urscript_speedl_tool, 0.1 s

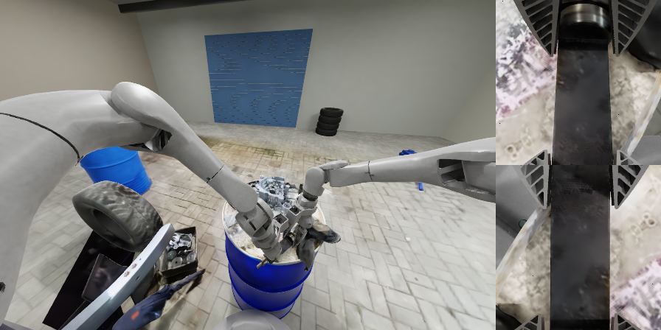R 192 630 383, -21 96 -16, -61 -1 80, 45. L 109 622 322, 27 94 21, 60 0 -80, 42. Base. Camera 669, 0 51 86, 100 0 0

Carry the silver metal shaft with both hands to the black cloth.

speedl(in_tool([-0.008, -0.001, 0.014, 0.00, 0.00, 0.00]), a=5) # right
rq_move(181) # right
speedl(in_tool([-0.002, -0.006, 0.013, 0.00, 0.00, 0.00]), a=5) # left
rq_move(184) # left
set_base([0.000, 0.000, 0.00])
